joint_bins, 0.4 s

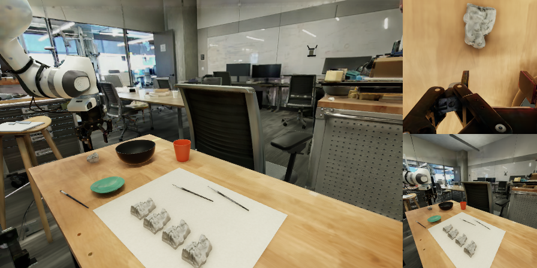R joints 30 30 6 -111 0 148 125, 530 391 95, 7 12 -99, 100 -1 7, 60. Camera 240 -468 387, 70 64 -31, 67 -74 -2

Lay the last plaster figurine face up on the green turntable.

127 137 139 137 126 130 165 180
